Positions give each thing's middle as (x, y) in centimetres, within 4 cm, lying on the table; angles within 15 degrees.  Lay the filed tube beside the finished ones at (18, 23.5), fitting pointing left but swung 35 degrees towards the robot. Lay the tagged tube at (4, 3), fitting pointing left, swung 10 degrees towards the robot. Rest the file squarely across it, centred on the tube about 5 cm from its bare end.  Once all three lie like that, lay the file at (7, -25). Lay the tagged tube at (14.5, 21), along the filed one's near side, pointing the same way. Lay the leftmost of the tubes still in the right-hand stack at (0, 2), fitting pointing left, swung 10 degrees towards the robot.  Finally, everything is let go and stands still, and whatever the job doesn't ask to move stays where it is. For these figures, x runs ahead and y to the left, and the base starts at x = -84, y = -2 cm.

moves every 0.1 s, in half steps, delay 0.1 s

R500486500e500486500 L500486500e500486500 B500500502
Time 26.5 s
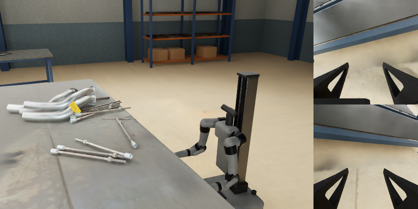C520 R485856769423564491468474591089e601805795 L536861631436567462469523592089e641806680

R499472502e500472500 L504476501e502472501
R499460502e500460500 L504464501e500460500
R501456503e500456500 L502458501e500456500
R501456503e500454500 L502456501e500454500
R499454504e500454500 L502456501e500454500
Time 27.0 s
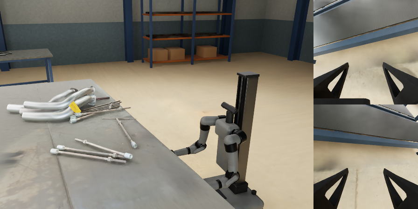C520 R485850769423564491468474591089e601800795 L536855631436567462469523592089e641800680

R499454502e500454500 L503456499e500456500
R499454502e500456500 L501456498e500456500
R499456502e500456500 L500456500e500456500
R501456504e500454500 L499456502e500454500
R501456504e500454500 L499456502e500454500
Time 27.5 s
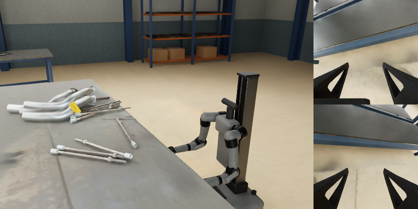C520 R485842769423564491468474591089e601791795 L536847631436567462469523592089e641792680

R499454502e500454500 L500454500e500454500
R499454502e500454500 L502454501e500456500
R499454502e500454500 L502456501e500456500
R499454502e500454500 L500456500e500454500
R499454502e500454500 L500454500e500454500
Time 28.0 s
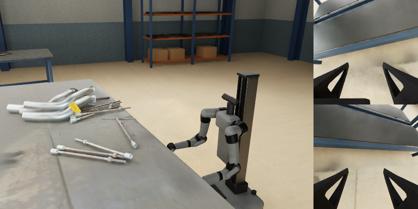C520 R485833769423564491468474591089e601782795 L536838631436567462469523592089e641783680

R499456502e500454500 L500454500e500454500
R499456502e500456500 L500456500e500456500
R501456503e500456500 L500456500e500456500
R502456501e500456500 L501456498e500454500
R500456500e500454500 L500454500e500454500
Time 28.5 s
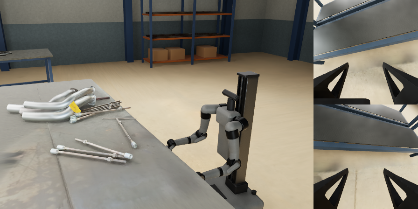C520 R485824769423564491468474591089e601773795 L536829631436567462469523592089e641774680

R499456502e500454500 L502454501e500454500
R499454502e500454500 L502456501e500454500
R502456501e500454500 L500456500e500454500
R502456501e500456500 L500454500e500454500
R499456502e500456500 L500454500e500456500
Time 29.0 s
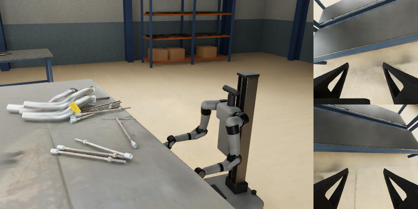C520 R485815769423564491468474591089e601765795 L536820631436567462469523592089e641765680

R499456502e500454500 L500456500e500456500
R500454500e500454500 L500456500e500454500
R500454500e500454500 L500456500e500454500
R499454502e500454500 L502454501e500454500
R499454502e500454500 L502454501e502456501
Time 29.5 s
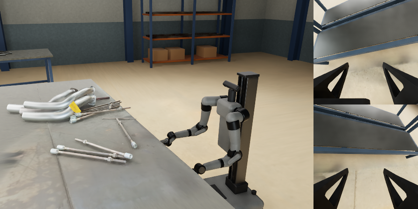C520 R485807769423564491468474591089e601756795 L536812631436567462469523592089e641757680

R502456501e500456500 L500456500e500456500
R502456501e500456500 L500456500e500454500
R499456502e500454500 L500456500e500454500
R499456502e500454500 L500454500e500454500
R499454502e500454500 L500456500e500456500
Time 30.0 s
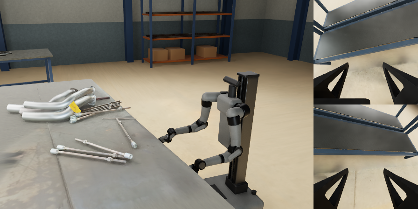C520 R485798769423564491468474591089e601747795 L536803631436567462469523592089e641748680

R502456501e500456500 L502456501e500456500
R502456501e500454500 L501456503e502456501
R499454502e500454500 L499456502e500454500
R499454502e500454500 L500454500e500454500
R499456502e500454500 L501454498e500454500
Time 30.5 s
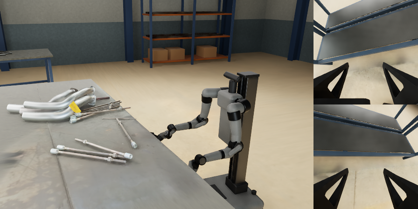C520 R485789769423564491468474591089e601738795 L536794631436567462469523592089e641739680

R499456502e500454500 L500456500e500454500
R500456500e500456500 L499456502e500454500
R502456501e500456500 L502456501e500456500
R501456503e500456500 L502456501e500456500
R499454502e500454500 L500456500e500454500
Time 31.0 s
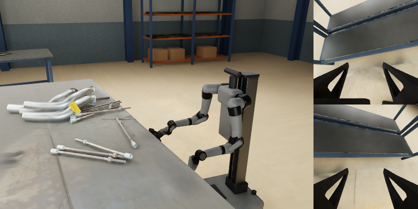C520 R485780769423564491468474591089e601730795 L536785631436567462469523592089e641730680

R500456500e500454500 L500454500e500454500
R500456500e500454500 L500454500e500454500
R502456501e500454500 L499456502e500454500
R502456501e500456500 L499456502e500454500
R499454502e500454500 L502456501e500456500
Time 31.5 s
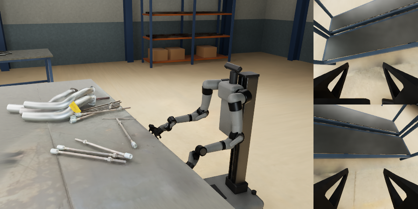C520 R485772769423564491468474591089e601721795 L536777631436567462469523592089e641721680

R499454502e500454500 L502456501e500456500
R499456502e500454500 L500456500e500454500
R499456502e500454500 L500456500e500454500
R500456500e500456500 L500456500e500456500
R500456500e500456500 L502456501e500456500
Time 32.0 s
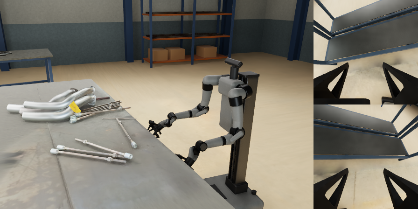C520 R485763769423564491468474591089e601712795 L536768631436567462469523592089e641713680

R501456503e500454500 L500456500e500454500
R501468503e500466500 L500466500e500466500
R500480500e500480500 L500480500e500480500
R500492500e500492500 L502494501e500492500
R499496502e500496500 Le500496500
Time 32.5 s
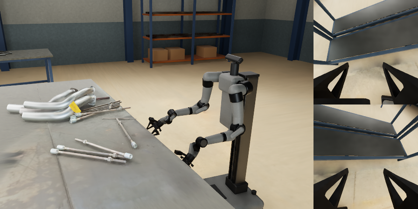C520 R485757769423564491468474591089e601706796 L536762631436567462469523592089e641707680

R501496503e500496500 Le500496500
R502498501e500496500 L499496502e500496500
R499496502 L500496500
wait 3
R501480509499494496460 L503486518501506496460
R505462516498488493460 L503474535504514493460
R507430536500478487460 L506458565508524490465
R509410556502474482470 L514452585509530484485
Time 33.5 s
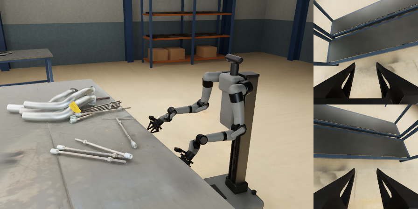C520 R487752769427567484460478589046e601703801 L536757635436570467476523594048e643706678

R507390574506470481486 L518442599508538482500
R505378569506466481500 L517436601508540482500
R505374567506464481500 L517432601505540478500
R505374569509464480500 L510422598502540480500
R508376570513464481500 L508416597502542482500
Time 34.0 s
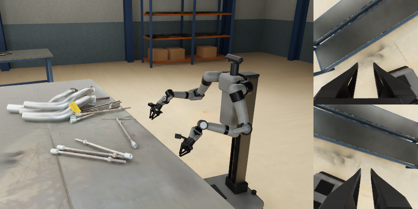C520 R491728782450580466432488572024e595686824 L541743661444582492511517598039e647700668

R506372570514464484500 L508418595500542481500
R508374572514466484500 L510420596498542480500
R507376574515470482500 L508418597498540480500
R513388587516482482500 L507416595494540481500
R520398587516490482500 L505414599493542483500
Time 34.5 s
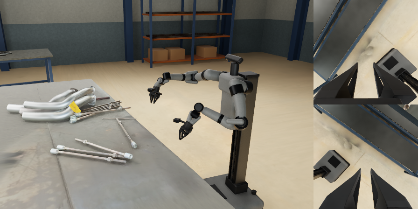C520 R495699798476590463412496548024e590654838 L545726687462592510548511587039e635683657

R529416596513506481500 L503412600492542485500
R532426606513518481500 L499410592488540485500
R536440609510536482500 L498410594485542487500
R534450613508548484500 L498408601487544489500
R536466609507552485500 L503410606487544487500
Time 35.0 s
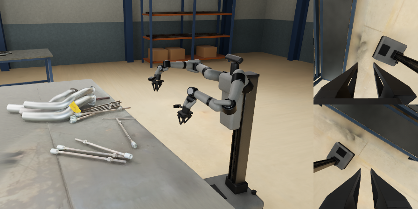C520 R503681821488596473420507559024e594632842 L549708712484598513578505562039e614654658

R536474607504554487500e518426491 L503412604485544489500
R537476603504554487500 L503414606484544491500e453330598
R533472597502552488500 L502416602484542492500e472336611
R526478574501538492500 L503430581485534495500
R520484553498528493500 L502446564488528498500
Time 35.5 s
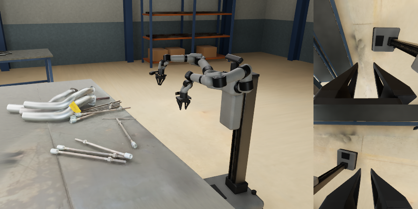C520 R511675846489597480454513588024e597620841 L552690736499600504595499530039e602620677

R513492525499516496500 L500478532494514500500
R504498512501506498500 L499492510
R499492504 L497496501e502488507
R497492501 L497496501e503488505
R499494502 L498496499
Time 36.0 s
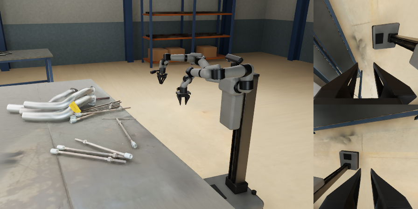C520 R514675851490597480464515592024e597619840 L553686743500600500598500521039e601611686

R499494502 L496496501
R497494501
R499496502
R500496500
R499496502 L498496499
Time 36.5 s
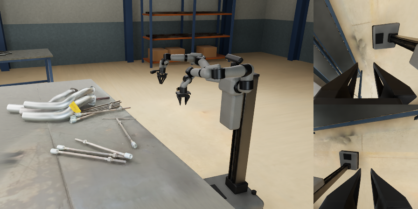C520 R514675851490598480464515592024e597619840 L552686743500600500598500521039e601611686

hold
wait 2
B505501501
B510502502
B514503503
B518505503
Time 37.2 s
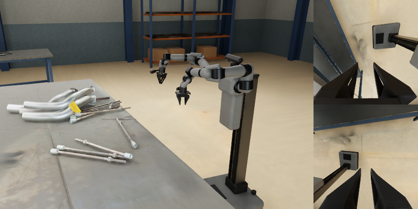C520 R512675850489597480463514592024e596619840 L551686742500600500598500521039e601611685

B519505503
B519506503
B519506503
B519506503
B519505502
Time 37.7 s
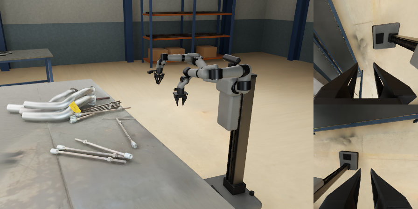C520 R506674846489597480463514592024e591619836 L546686738500600500598500522039e596611682

B519505502
B519505502
B519505503
B519506503
B519506503
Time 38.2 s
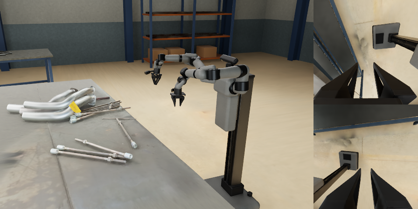C520 R500674842489597480462514591024e585619833 L541686734500600500597500523039e591611678

B519506503
B519505503
B519505503
B519505502
B519505502
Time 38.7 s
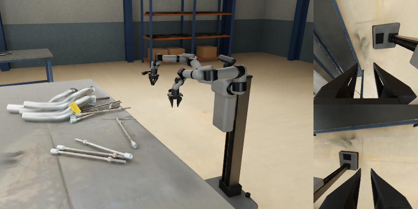C520 R494674837490597480461514591024e579619829 L536686730500600500597500523039e587611675

B519506502
B519506503
B519506503
B519506503
B519505503
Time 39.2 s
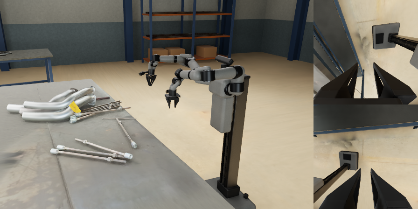C520 R488674833490597480461514591024e573619825 L531686726500600500597500524039e582611671

B519505503
B519505503
B519505503
B519506502
B519506502
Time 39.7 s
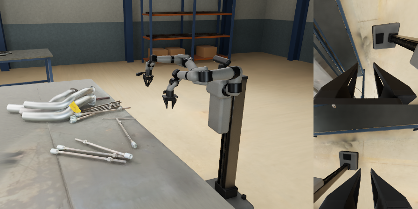C520 R482675829490597480460514591024e567619821 L526686722500600500597500525039e577611667

B519506502
B519505503
B519505503
B519505503
B519505503
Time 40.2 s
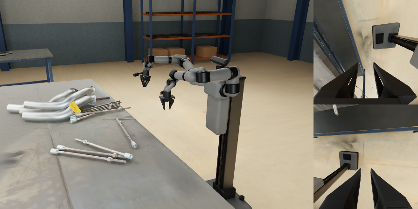C520 R477675824490597480459514590024e561619817 L521686718500600500597500525039e572611663

B519506502
B519506502
B519506503
B519505503
B519505503
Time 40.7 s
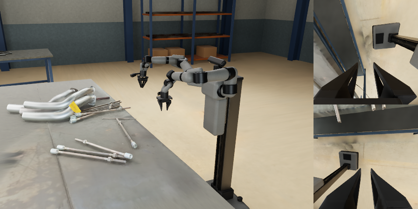C520 R471675820490597480459514590024e556619813 L516686714500600500597500526039e568611659

B519505503
B519505503
B519506503
B519506502
B519506502
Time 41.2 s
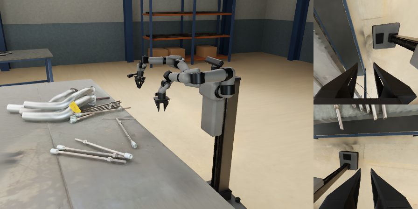C520 R465675815490597480458514590024e550619809 L510686709500600500596500527039e563611655

B519505502
B519505503
B519505503
B519506503
B519506503
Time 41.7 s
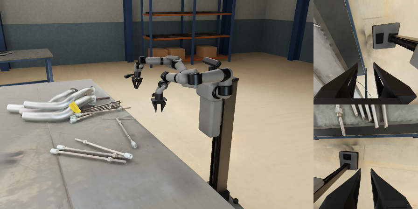C520 R459675810491597480458514589024e544619806 L505686705500600500596500527039e558611652

B519506503
B519505502
B519505502
B519505503
B519505503
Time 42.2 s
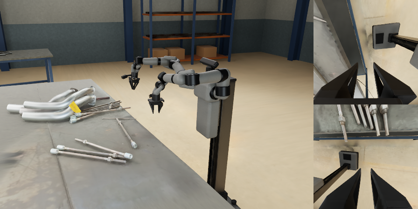C520 R454675806491597480457514589024e538619801 L501686701500600500596500528039e554611648

B519506503
B519506503
B519506502
B519505502
B519505503
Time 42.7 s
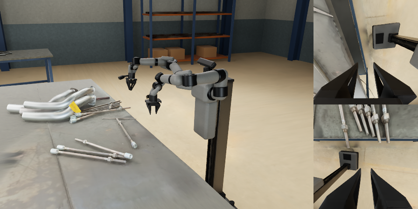C520 R448675801491597480456514589024e533619797 L496686696500600500596500529039e549611643

B519505503
B519505503
B519505503
B519505502
B519506502
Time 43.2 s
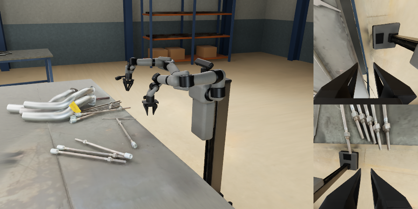C520 R442675796491597480456514588024e527619793 L491686692500600500596500530039e545611640

B519506503
B519506503
B519505503
B519505502
B519505502
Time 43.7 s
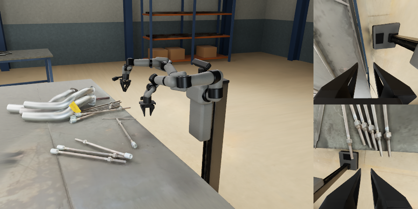C520 R437675791491597480455514588024e522619789 L486686687500600500595500530039e540611635

B519505503
B519506503
B519506503
B519506503
B519505503
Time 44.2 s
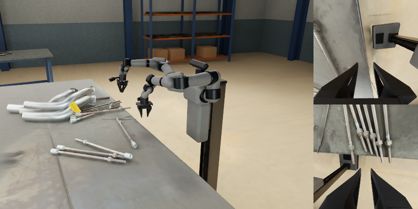C520 R431675787491597480454514588024e516619785 L481686683500600500595500531039e536611631

B519505503
B519505502
B519505502
B519506502
B519506503
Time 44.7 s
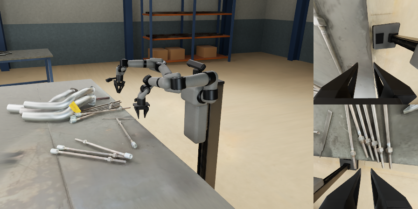C520 R426675782491597479454514588024e511619781 L476686679500600500595500531039e531611627

B519506503
B519505503
B519505503
B519505503
B519505502
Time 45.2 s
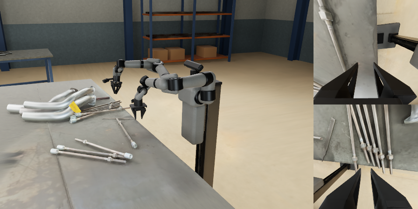C520 R420675777492597479453514587024e505619776 L471686674500600500595500532039e527611623

B519505502
B519505502
B519506503
B519506503
B519506503
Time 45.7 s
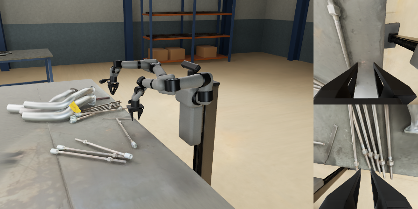C520 R415675772492597479453514587024e500619772 L467686670500600500594500533039e522611619

B519505503
B519505503
B519505503
B519505502
B519505502
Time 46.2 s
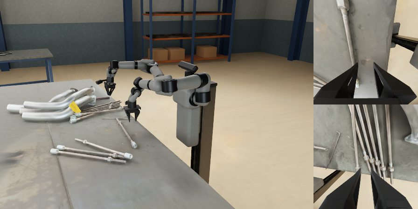C520 R409675767492597479452514587024e494619767 L462686665500600500594500534039e518611615

B519505503
B519506503
B519506503
B519506503
B519505503
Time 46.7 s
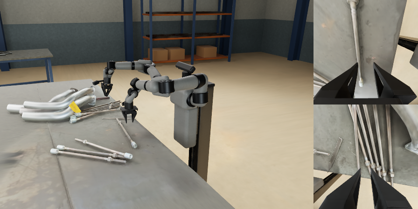C520 R404675762492597479451514586024e489619763 L457686660500600500594500534039e514611611

B519505503
B519505502
B520505502
B515504502
B510503501
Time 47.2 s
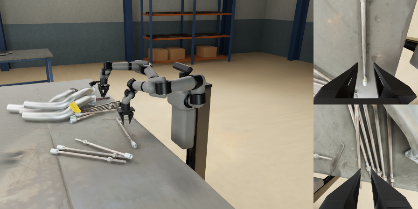C520 R399675757492597479451514586024e484619759 L453686656500600500594500535039e510611607

B505502501
hold
hold
hold
L503514499
L503530499
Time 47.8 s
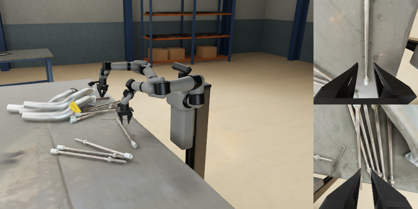C520 R397675756492597479451514586024e482619758 L451686654499600500594501535039e508611605

L506554496
L510568498500502496500e488530496
L508560502e490522502
L504542504
L501526507
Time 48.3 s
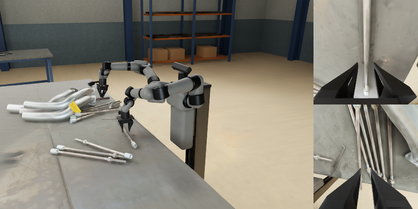C520 R397675756492597479451514586024e482619758 L452699652501600499594500535039e506617604

L502520505
L501514503
L501510503
L501506503502502501460e501488507
L501504503500502500460e503484508
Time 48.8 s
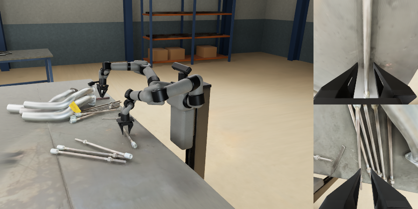C520 R397675756492597479451514586024e482619758 L452703653501600500594499535032e505620604

L499496497497500501475
L498494499499500502487
L500494500499500502487
L500494500500500500487
L500476500e506472510
